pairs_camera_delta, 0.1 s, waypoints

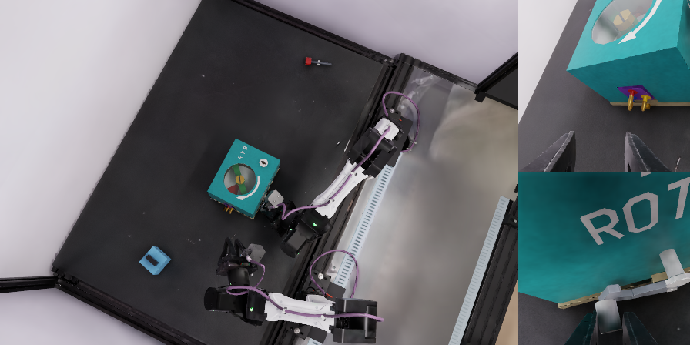R 26 126 1342, -69 -18 70, 60 -68 42, 13. L -74 200 1195, -18 -81 56, 78 23 58, 27. Camera 1369, 0 -22 -98

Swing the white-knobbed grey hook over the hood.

R: position x=+0 y=-2 z=-6 rotation rx=-4.5 ry=-0.6 rz=+0.2 grip=-6 | L: position x=+0 y=+0 z=+0 rotation rx=-0.2 ry=-0.3 rz=+0.0 grip=-1
